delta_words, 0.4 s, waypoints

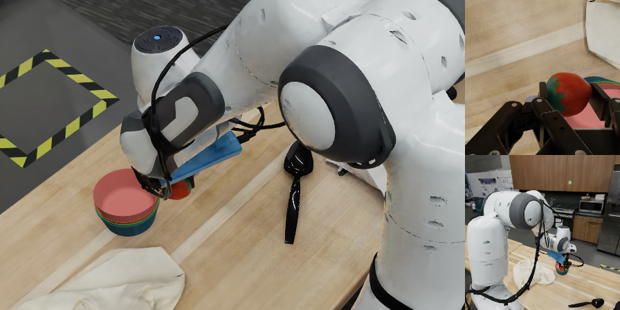R -97 1026 809, 3 100 1, -87 3 -48, 48. Camera 1157, 0 76 65, 100 0 0

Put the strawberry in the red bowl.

R left 97 down 27 away 20 cw 23 tipleft 2 close 40
